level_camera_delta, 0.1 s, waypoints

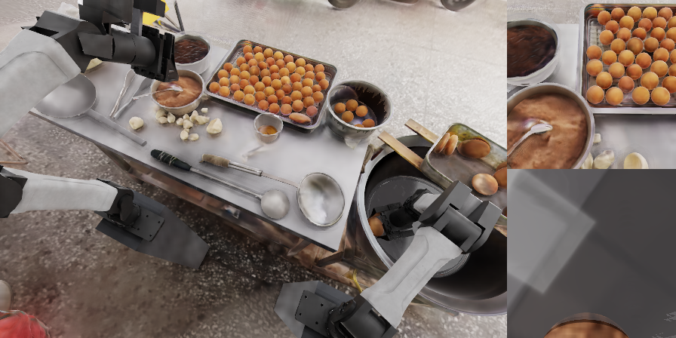R 482 922 209, 4 100 2, 19 1 -98, 74. L -219 422 481, 29 67 68, 92 1 -40, 42. Camera 946, 0 89 45, 100 0 0

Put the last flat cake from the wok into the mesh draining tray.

R497497500500500498500 L500499500500500500499
